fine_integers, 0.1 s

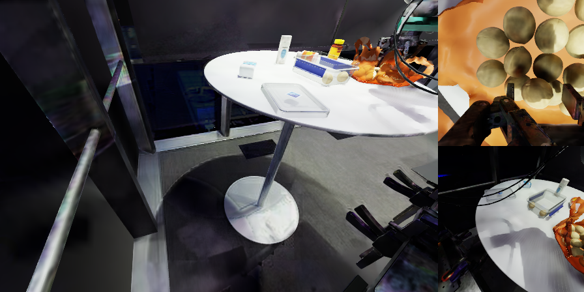R 562 -487 54, 5 -17 -98, 87 49 -4, 57. Camera 300 522 226, 63 -44 -64, -54 -84 4
56208,-48741,5419,15079,25992,-1874,5663

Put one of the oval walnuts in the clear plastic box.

56316,-48883,5214,14988,25725,-1740,5708
